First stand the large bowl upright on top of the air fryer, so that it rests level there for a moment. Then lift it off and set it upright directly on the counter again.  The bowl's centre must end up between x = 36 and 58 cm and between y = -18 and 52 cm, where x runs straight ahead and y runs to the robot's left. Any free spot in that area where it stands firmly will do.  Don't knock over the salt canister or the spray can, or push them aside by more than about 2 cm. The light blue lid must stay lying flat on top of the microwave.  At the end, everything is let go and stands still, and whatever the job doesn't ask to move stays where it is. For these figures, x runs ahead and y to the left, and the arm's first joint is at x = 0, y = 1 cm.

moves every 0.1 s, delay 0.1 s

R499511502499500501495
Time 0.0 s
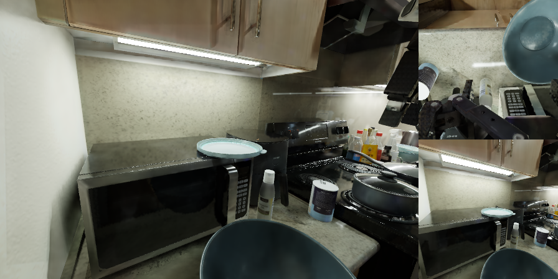C513 R583514322492598516411500455088e656470215

R498522504497501502495
R496535507496501503488
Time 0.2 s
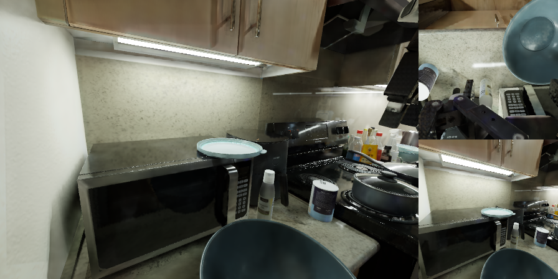C513 R583516322492599515411500455082e656470215

R494544510495501505491
R494544510495501505494
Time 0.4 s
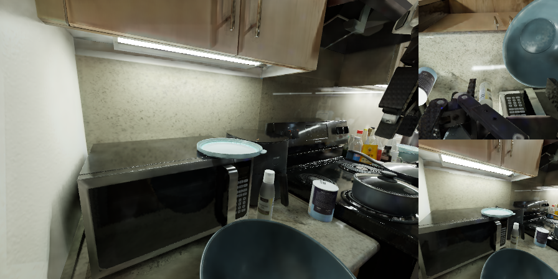C513 R582522323491599513410498456074e655469216

R494545510494501505491
R493545510494501505491
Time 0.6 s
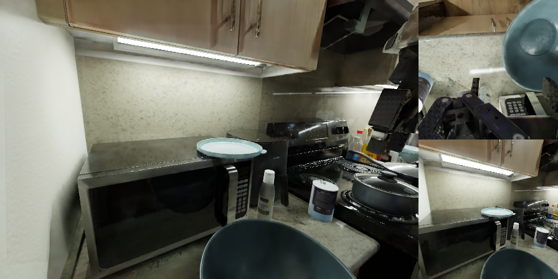C513 R582529324490599510410495457074e655467218

R493546510494500506491
R492548509494500506488
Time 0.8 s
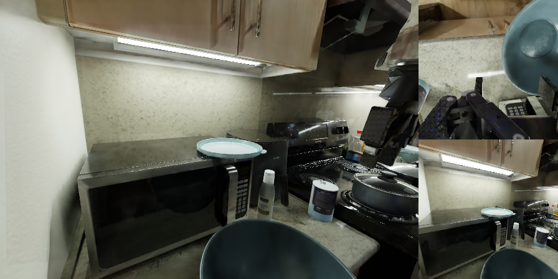C513 R581535326488599507409492458064e654465220

R492548509494500506491
R492548508494500506493
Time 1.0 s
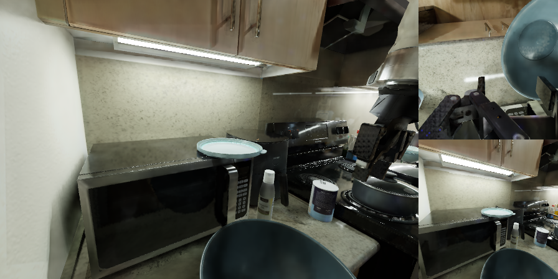C513 R580543327486599503409489460055e653463223

R491548508494500506495
R491548508494500506495
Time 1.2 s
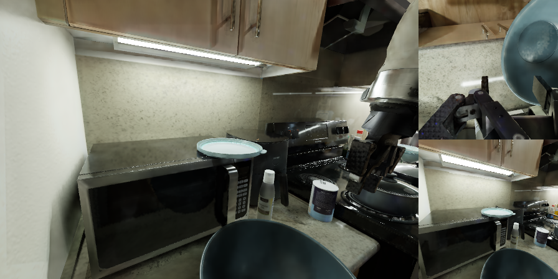C513 R580550328484599500409486461054e651460227

R491547507495500506500
R493534506496500505500
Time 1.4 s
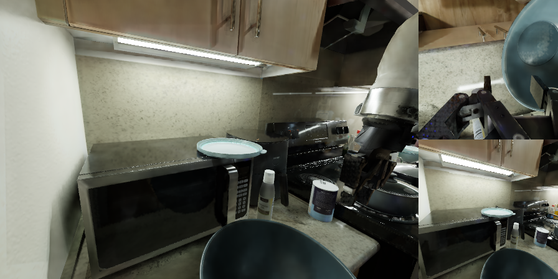C513 R578557329482598497409482462050e649458232

R493530504497499504500
R492526504497499504500
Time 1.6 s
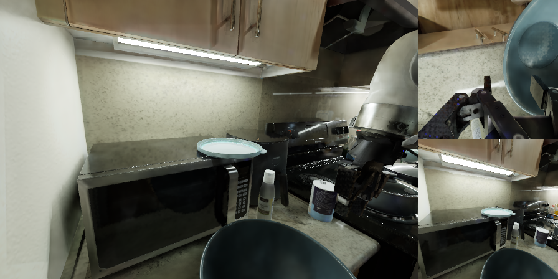C513 R578562329481598495409480463050e648456236

R492525503497499504500
R493523503498500504500
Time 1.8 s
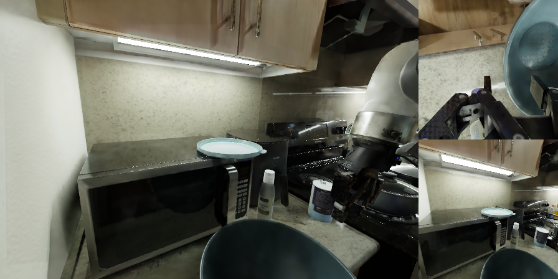C513 R577566329480598493410479463050e646454239

R495520503498500503500
R495516503499500503500
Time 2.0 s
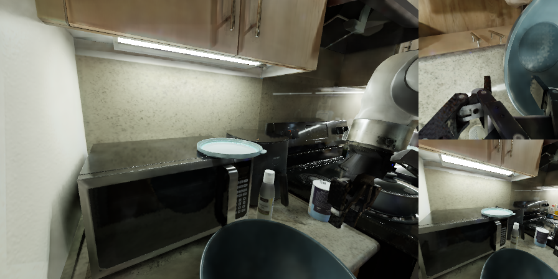C513 R576569330479597492409478464050e645453242

R496513502499499503500
R496511502500499503500
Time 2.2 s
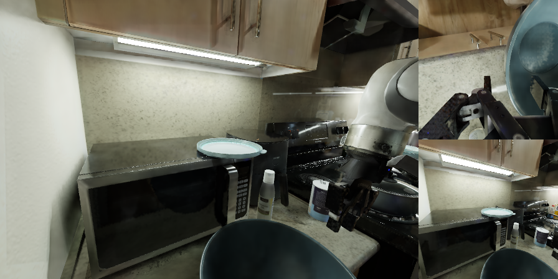C513 R576571330479597491409477464050e644452244

R496511501500499503500
R496510501500499503500
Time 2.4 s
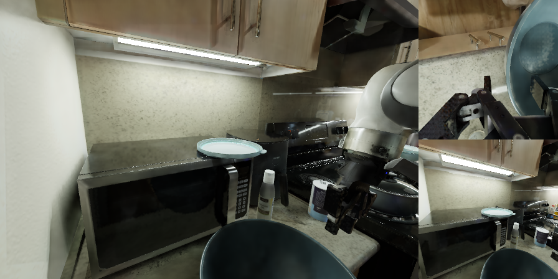C513 R575573330478597491410476464050e643452246

R496510501500500503500
R497507501
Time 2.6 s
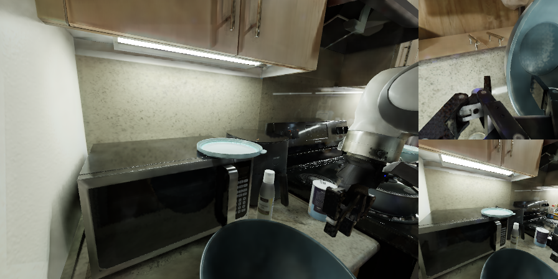C513 R575574330478597490410476465050e642452247

R498504501
R499501501
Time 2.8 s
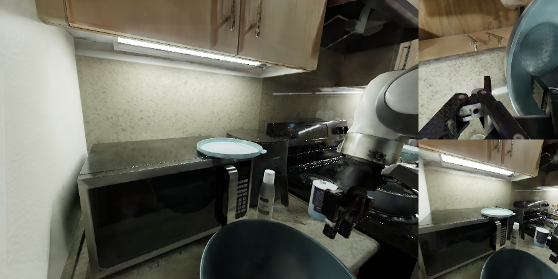C513 R575575330478597490410475465050e642451248

hold
hold
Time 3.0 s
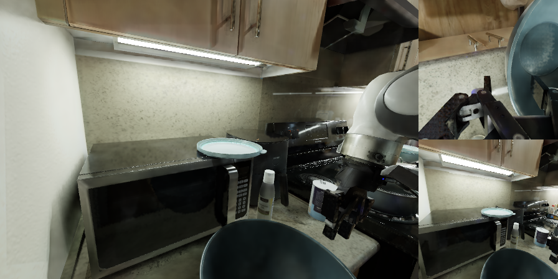C513 R575575330478597490409475465050e642451248

hold
hold
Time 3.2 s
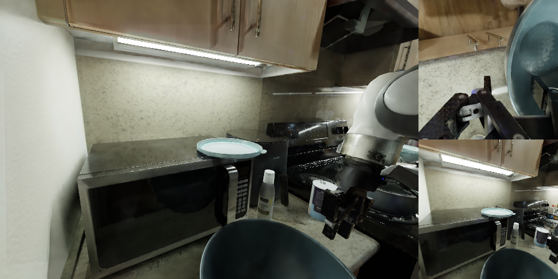C513 R575575330477597490410475465050e642451248

hold
hold
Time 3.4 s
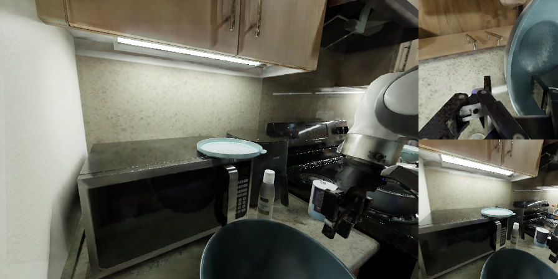C513 R575575330476597490410474465050e642451248

hold
hold
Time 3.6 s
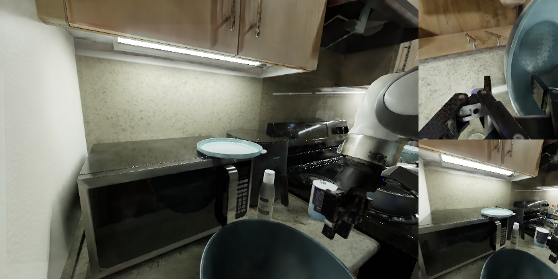C513 R575575330476597490410474464050e642451249

R498507499
R496514498
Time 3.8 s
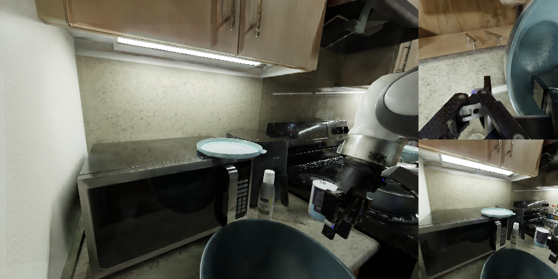C513 R574575330476597491410474464050e642451249

R495522497
R495526498
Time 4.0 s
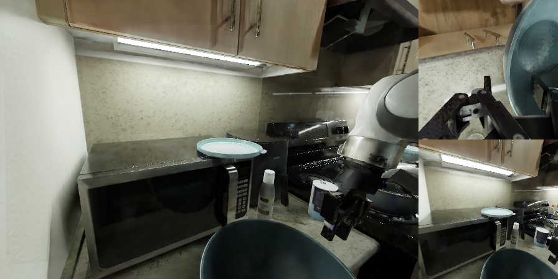C513 R574577329475596491410473464050e642451250

R495526499
R496521500
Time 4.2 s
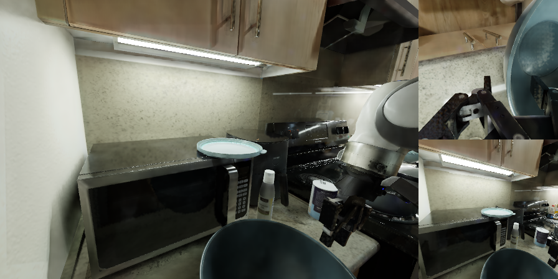C513 R573581329475596492410473464050e641451252

R497518501
R497515502
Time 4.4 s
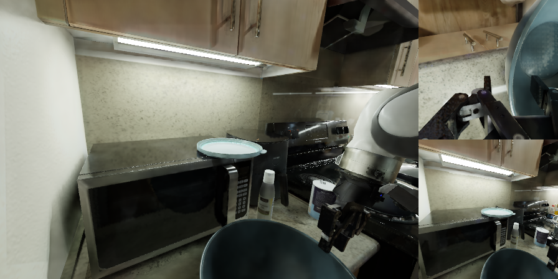C513 R573583328475596491410474464050e639450254

R497514502
R497513501
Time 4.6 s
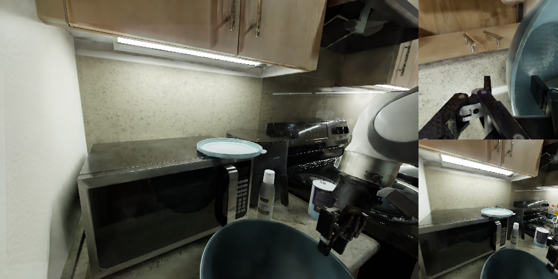C513 R572585328475596491410473464050e638450256

R497511501
R497511501
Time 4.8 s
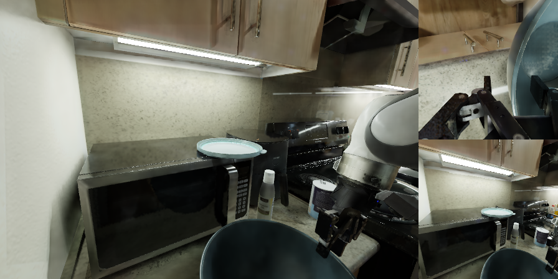C513 R572586328475596491410473465050e637450257

R497511501
R498510501499499499460
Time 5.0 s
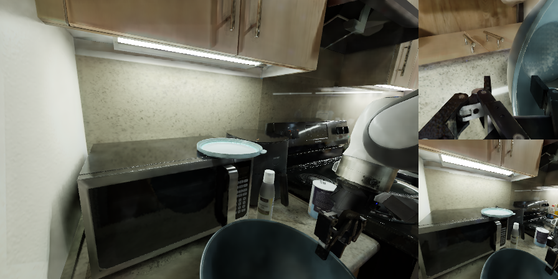C513 R572587328475596491410473465050e637449258

R499508501499499499460
R499505502499499499460
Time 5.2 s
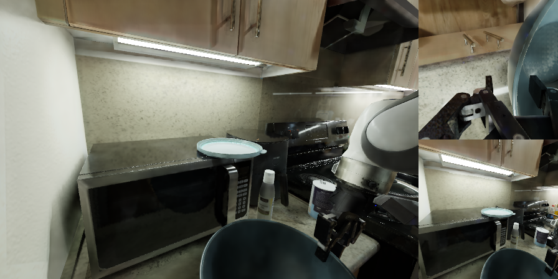C513 R572588328475596491410474464036e636449259

R499504502499500499464
R498503502499500500473
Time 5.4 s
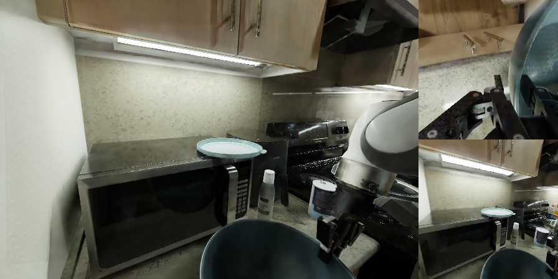C513 R572588328475596491410474464017e636449259

R498502502499500500483
R498502503499500500493
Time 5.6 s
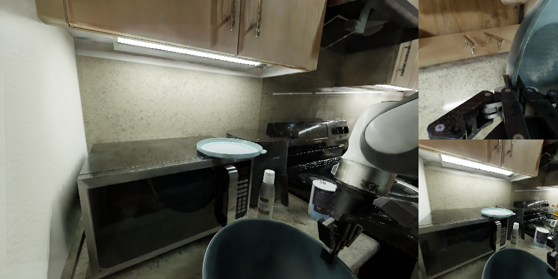C513 R572589328475596491411474464006e635449260

R498501503499500500494
R498501502499500500494
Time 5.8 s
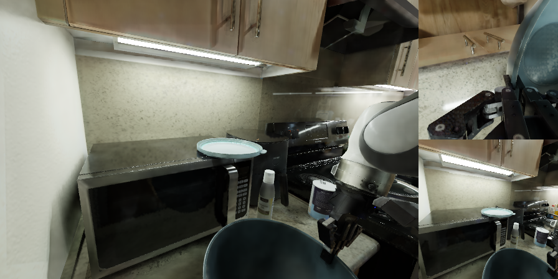C513 R572589328475596491410474464006e635449260

R498500501
hold
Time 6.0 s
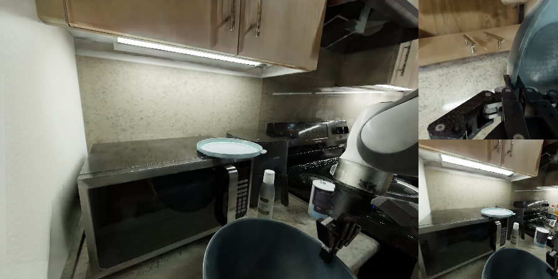C513 R571589329475596490410474464006e635449261

hold
R500500498
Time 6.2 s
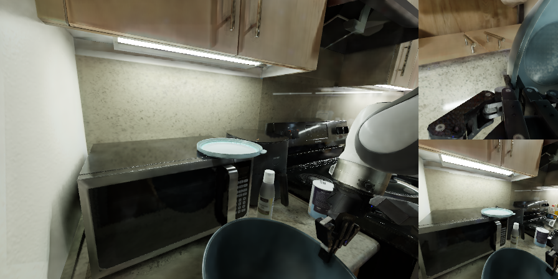C513 R571589329475596490410474464006e634449261

R500499498
R500499498
R500499498
R500499498
R500499498
R500499498
R500499498
R500499498
R500499498
hold
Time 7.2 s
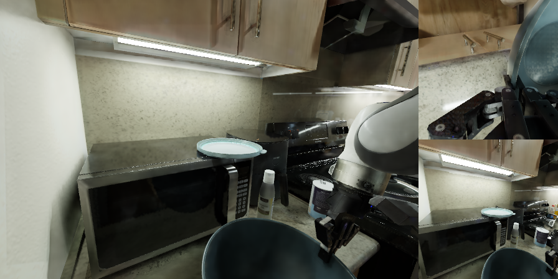C513 R571589329475596490410473464006e634449261

hold
hold
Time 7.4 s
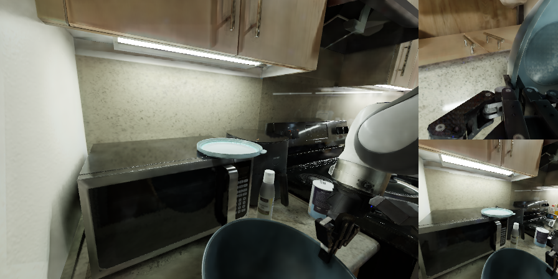C513 R571589329475596490410473464006e634449261

hold
R502488499
R503477499
R510459501
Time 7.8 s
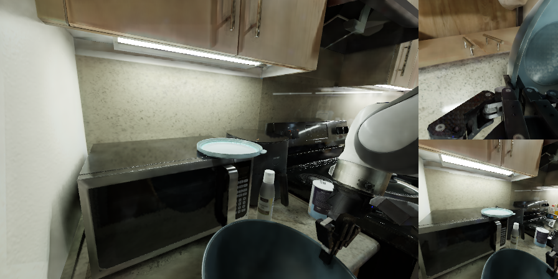C513 R571589327476596488411473464006e635449260

R518443504503501500494
R527431506504502499494
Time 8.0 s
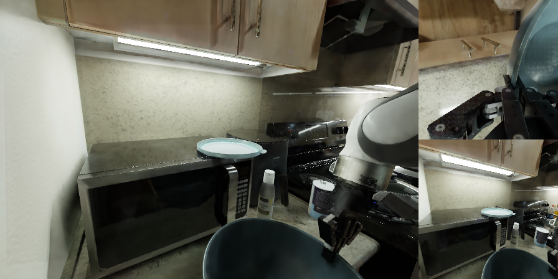C513 R572583327475596486412472463006e639450255

R534426506504503499494
R540426508504505499494
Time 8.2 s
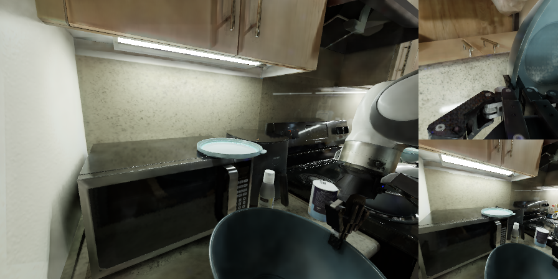C513 R576573327475596486412472462006e644452247

R544428509504506499494
R546431513504509499494
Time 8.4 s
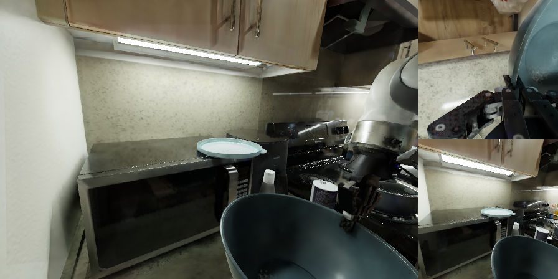C513 R581563328475596486412471463006e648455238

R547434516504511498494
R546436520503513498494
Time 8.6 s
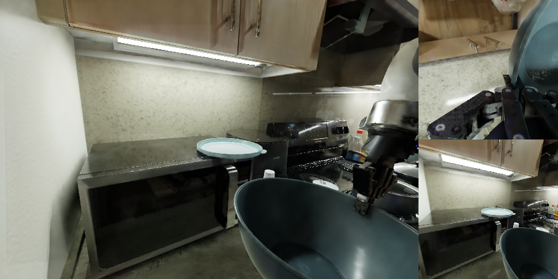C513 R587553329474596488411471465006e650458231

R546438523502515498494
R543442527502516497494
